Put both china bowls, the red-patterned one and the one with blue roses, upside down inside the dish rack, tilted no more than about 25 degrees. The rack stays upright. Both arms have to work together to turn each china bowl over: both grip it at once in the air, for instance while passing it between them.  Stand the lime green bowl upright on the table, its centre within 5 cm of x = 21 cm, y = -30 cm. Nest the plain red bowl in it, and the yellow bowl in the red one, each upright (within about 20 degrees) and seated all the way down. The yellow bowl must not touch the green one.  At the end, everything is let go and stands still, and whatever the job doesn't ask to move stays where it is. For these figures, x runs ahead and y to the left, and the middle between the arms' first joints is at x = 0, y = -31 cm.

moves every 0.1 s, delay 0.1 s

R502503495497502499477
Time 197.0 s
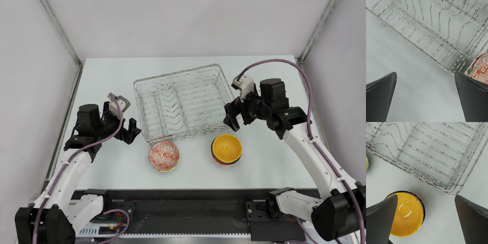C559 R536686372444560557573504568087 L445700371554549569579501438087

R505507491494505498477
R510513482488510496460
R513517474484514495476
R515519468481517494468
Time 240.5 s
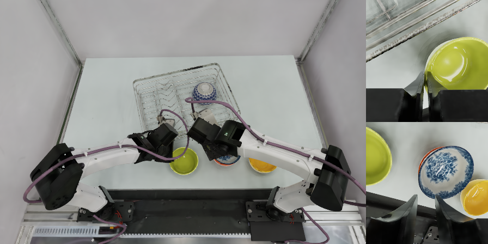C559 R521703344497587549590481539027 L481728348528586542596480479004

R504495501502502499500
R502495501
R500496501
R498497501
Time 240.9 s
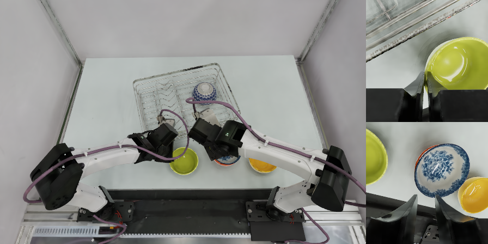C559 R523702344500587550590479537027 L481728348528586542596480479004

R497497501
R497497501
R497497501
R497497501
R497497501
R497497501
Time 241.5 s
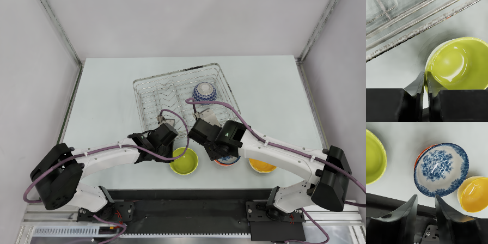C559 R523702344500586550590478537027 L481728348528586542596480479004

R498499501
hold
hold
hold
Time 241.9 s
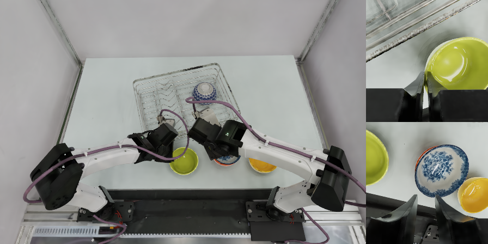C559 R523701344499586551591479537027 L481728348528586542596480479004

L500500500500500499522
L500500500500500499522
L500500500500500499520
hold
hold
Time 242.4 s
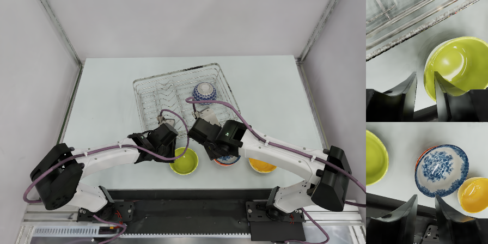C559 R523701344499586551591479537027 L481728348528586542596479479025

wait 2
R497507500502500500500 L497490501
R493513501504500499500 L496480502
R491522502505500499500 L490467502
R493530503505501497500 L487461503
R496534504505502497500 L483463502
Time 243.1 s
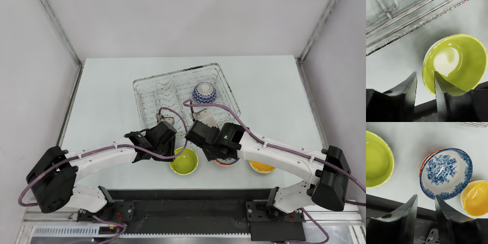C559 R520703344497584554590479538027 L480722348530586542595477479025

R497529504505502497500 L483473499499500503500
R499525505504502499500 L482483496498501504500
R501523506503502499500 L483488496497501504500
R504523507 L484490497498501504500
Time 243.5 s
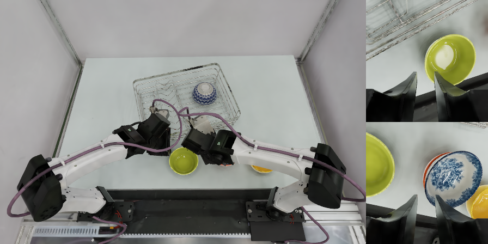C559 R518710345499583556590477536027 L477713349530585544595477480025

R505522506 L487489499499501503500
R506520505 L490490499
R507517504 L493492500
R508517504500501497500 L495494500
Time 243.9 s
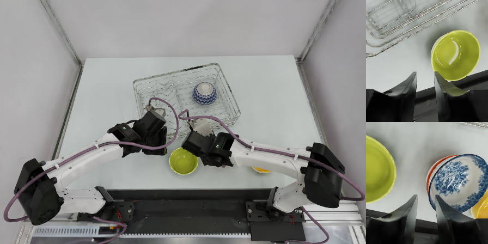C559 R518713346498582557591477536027 L474711348528586543596478480025

R508518504500500496500 L497496501
R509519504500500496500 L498496501
R509518504500500496500 L498496502
R509515503500500496500 L498496502
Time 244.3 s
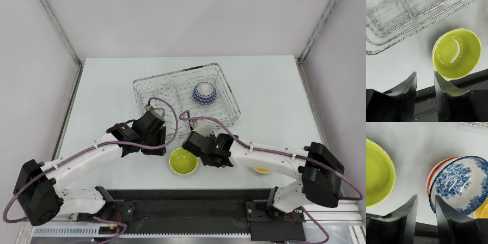C559 R518715347498582558591478535027 L473710348528586542596479480025

R508512502500500496500 L499496502
R509511501499500496500 L500498501
R510511501499500495500
R510511501499500495500
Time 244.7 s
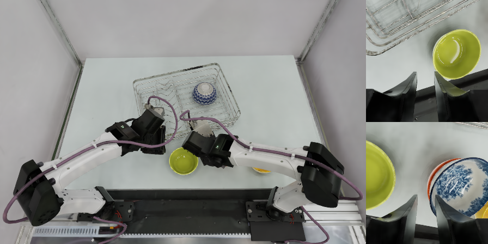C559 R518716347497581558591478535027 L473709348528586542596479479025

R508510500499500495500
R505506500
R502502501
hold
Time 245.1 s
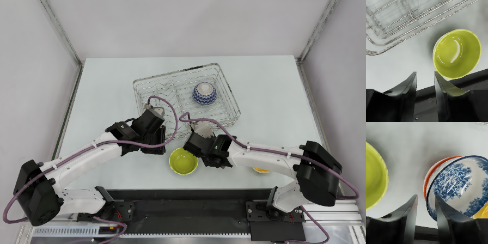C559 R520719347501582557590475535027 L473709348528586542596479479025

hold
hold
hold
R500500499500500501474
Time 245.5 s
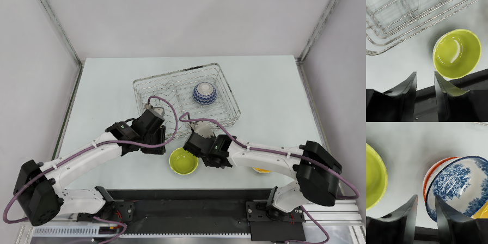C559 R520719347501582557590474535027 L473709348528586542596479479025

R500500499500500501474
R500499499500500501484
R499499499
hold
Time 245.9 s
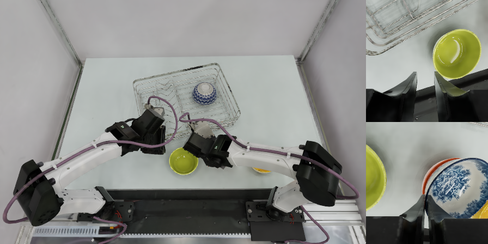C559 R520719348501582558590474535004 L473709348528586542596479479025

hold
R499491499 L500496502499500496508
R499482499 L500492505498500492508
R499467499 L501485509497500485513
R498452499 L502478512498500480508
R496450501501500503497 L506478510499502481505
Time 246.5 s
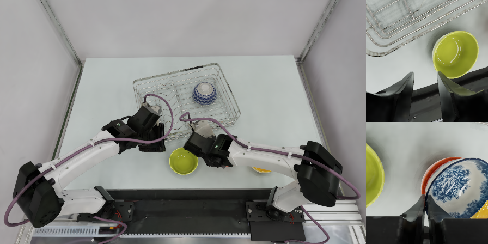C559 R521717347502583556589473536004 L471708350532586540595472483037

R493450503502500510497 L509475510499503478508
R494456503502500514497 L511473511498504475508
R490458504502500520497 L510469515498503472513
R483456506503500526497 L511464516499503470508
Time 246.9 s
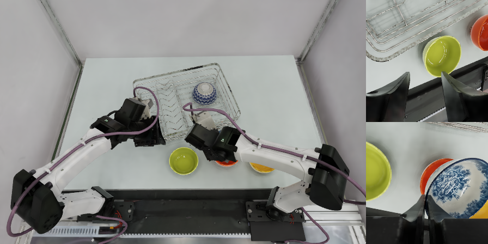C559 R520707348497582557592480534004 L471703354547580538588454487048

R476455508504499530497 L513462515500504469513
R471455510505499533497 L514460514500504467508
R469456510505498533497 L513459514499504467511
R469459510505498534497 L513460514498504467506
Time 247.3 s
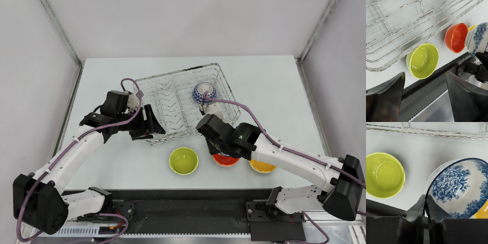C559 R517697350479578559595501533004 L471695359565566537573433491062

R469460509505498534497 L512462513497504467507
R469460509505498535497 L512464514496504467500
R467457509506498536497 L510465513496504467500
R466453510506498538497 L509467512496504468500
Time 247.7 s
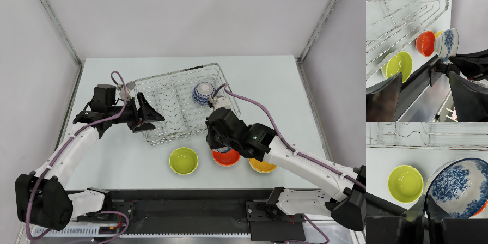C559 R513691352461569561592524532004 L473684365581545537551414493070

R466450510507498538497 L507471510495504468500
R466446510507498539497 L506471511494504468500
R466443510508498540497 L504475509495504472500
R466441510508497541497 L503477507497504477500
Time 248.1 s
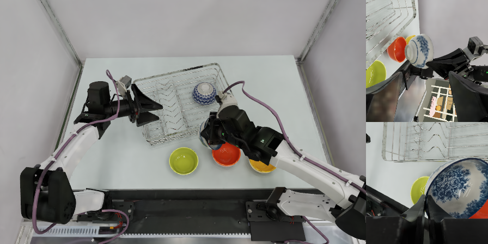C559 R508685354446556564584546530004 L474675370590522536525403498070

R467438509509497541497 L502483502499504485500
R469437508510497540497 L501490499500504490500
R473440506510497534497 L500498497499503495500
R476440505510497531497 L499504497498502497500
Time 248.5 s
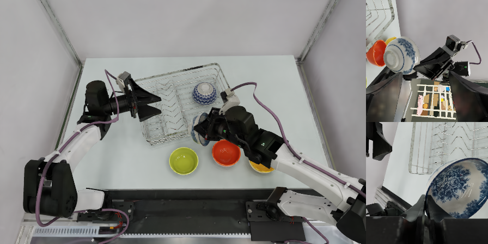C559 R503680357436539566570566529004 L475669372593508535510401497070

R479441504510497529497 L499508497497501499500
R482445503510497527497 L499510498
R484450502509496525497 L499509498
R486453501508496522497 L499507499
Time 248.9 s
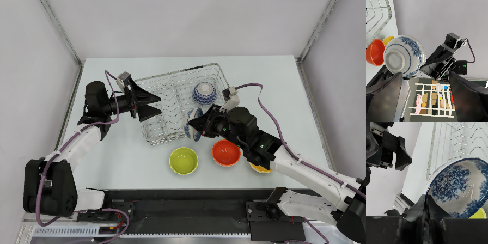C559 R499674358431526567558576530004 L475669371594507534508400498070

R486453501508496521497 L500503500
R486454500508496520497
R486457500508496520497
R488462500508496517497
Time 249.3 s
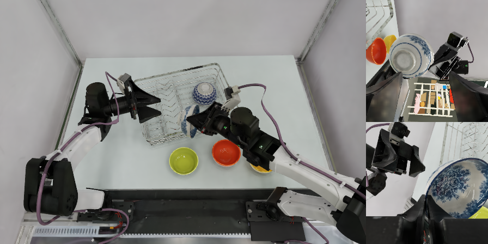C559 R498670359429517568550581531004 L475670371594507533508400500070

R489465499507496515497
R490466498507496513497
R491466497507496512497
R492468497507496511497
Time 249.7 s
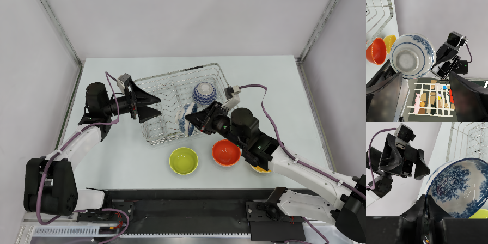C559 R497668360429513569546583532004 L475670371594507533508400500070

R492470497507496510497
R493472497507496509497
R494476497506497507497
R496480498505498506497
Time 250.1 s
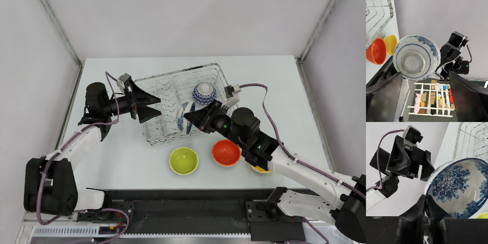C559 R496665360427508567541584534004 L475670371594507533508400500070

R497484499503499504497
R499488500502500503497
R499492501
R500494501
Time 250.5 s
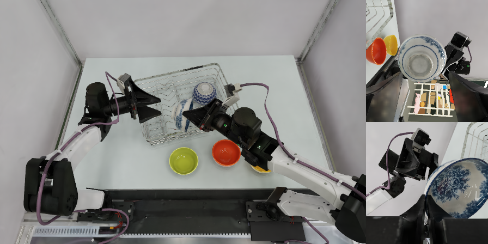C559 R495662359426504567537585537004 L475670371594507533508400500070

R500495501
R500495501
R500496501
R501498501
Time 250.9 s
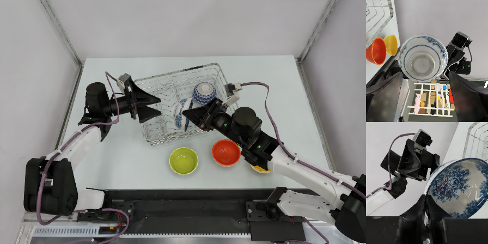C559 R495661360426503567537585538004 L475670371594507533508400500070

hold
R501502500
R500502500
R500502500
hold
R501502501
R501502501
R501502500
hold
L507502498
R501502500 L515503496
L519504495
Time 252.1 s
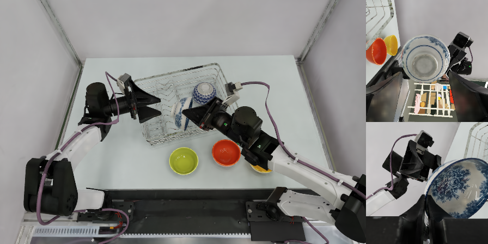C559 R495660360426502567536585538004 L475671371594508534508400500070

L521505494
L517504496
L513503498501499499500
L511501499
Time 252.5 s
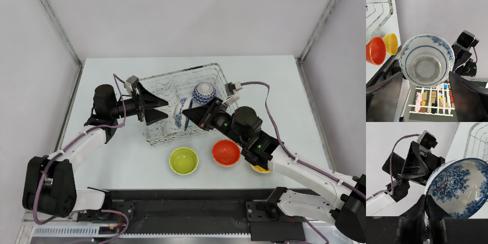C559 R495660360426502567537585538004 L481672369594509532509400500070

L509501499
L509501498
L509501497
L510502497
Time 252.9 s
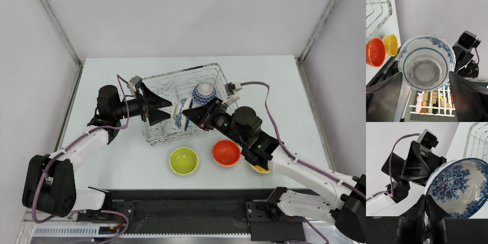C559 R495660360426503567537585538004 L484672369594509532510400499070

L507501498
L504501499
hold
hold
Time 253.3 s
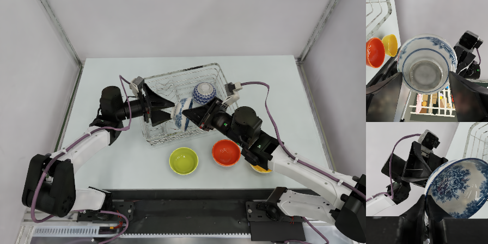C559 R495660360426503567537585538004 L486673368594509533510400499070

hold
hold
hold
hold
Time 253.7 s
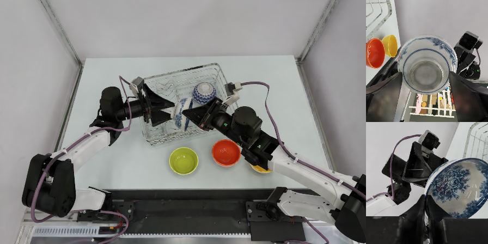C559 R495660360426503567537585538004 L486673368594508533509400499070

hold
hold
hold
hold
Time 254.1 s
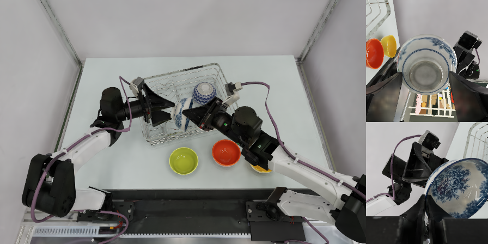C559 R495660359426503567537585538004 L486672368594507533508400499070

hold
L500501500499500500460
L500501500500500500460
L500501500499500500460
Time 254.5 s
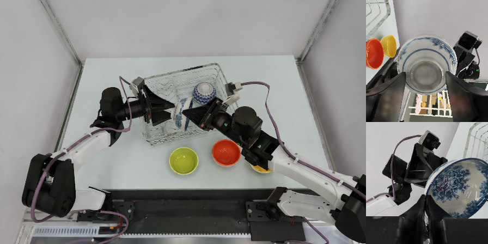C559 R495660359426503567537585538004 L486673368594507533508400499054

L500500500500500500460
L500500500500500500460
L500500500500500500460
hold
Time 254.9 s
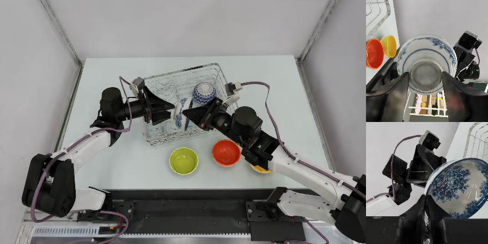C559 R495660359426503567537585538004 L486673368594507533508400499049

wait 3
R500501500500500499523
R500501500500500499523
R500501500500500499521
R499505501 L500497500
R498507502 L500495500
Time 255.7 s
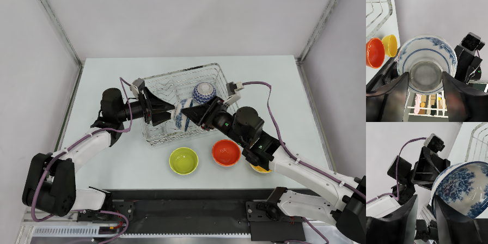C559 R495659359426500567535585539026 L486674368594508533509400500049

R498507502 L500495500
R499507502 L500495500
R509504497 L500496500
R519502492 L500496500
R532502486498500497500 L500496500
R542503481497500495500 L500496500
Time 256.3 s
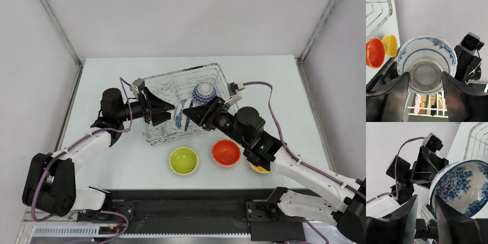C559 R498658359426501567536585538026 L486674368594508533509400500049

R536513482495499493500 L500496500
R528535485488499486500 L503498502503501503490
R522554489482499479500 L505500505505502507490
R523565491479500474500 L510504510508504513490
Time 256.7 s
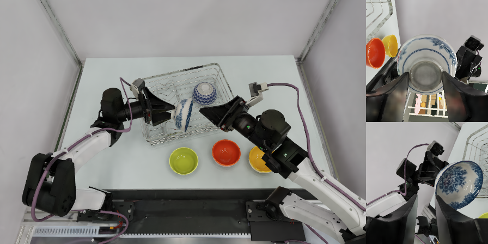C559 R509654355428501570538585537026 L486674368594509533510400499049

R526562490478501473500 L514509516511506518490
R529551487480501474500 L516518519511507522490
R530545486482501475500 L515525519511507525490
R530547486481501475500 L514529517511506526490
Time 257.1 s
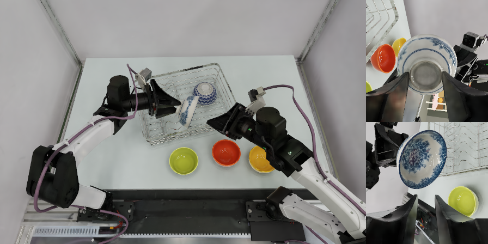C559 R517670354435531569558580518026 L491673373594518529523404486049

R531551486480501475500 L512529515511507527490
R532551487480502474500 L512528515512507527490
R533550488480503474500 L511527515512507527490
R534548488481503474500 L510526515512507527490
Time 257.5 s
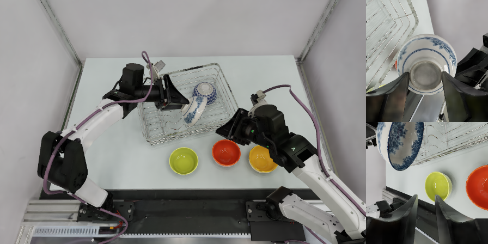C559 R525681351445555563573568504026 L497678379590536526543414472049

R535546488481503474500 L509526514512507527490
R537545488481504474500 L509525515512507527490
R537542488482504474500 L508525515512507527490
R538541488482504474500 L508524515511507528490
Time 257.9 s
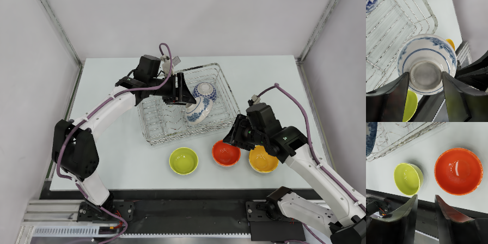C559 R532695349463577552587549490026 L502684384581553526559431457049

R538540488482504474500 L507524516512507528490
R534533489485503478500 L506523516512507528490
R530526489487502481500 L505523515512507528490
R522515491492501487500 L504523516511507528490
